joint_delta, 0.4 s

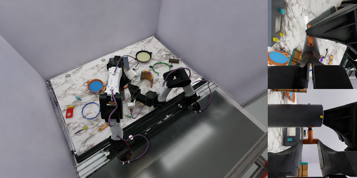R joints 69 121 40 84 38 -97, 277 58 125, 86 51 4, -7 5 100, 41. L joints -33 102 94 -73 14 57, 289 111 149, -1 -28 -96, -100 2 0, 3. Camera -183 311 940, 45 -29 -85, -54 -84 0

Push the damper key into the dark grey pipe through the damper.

R503508516492504504489 L500499500498500498497
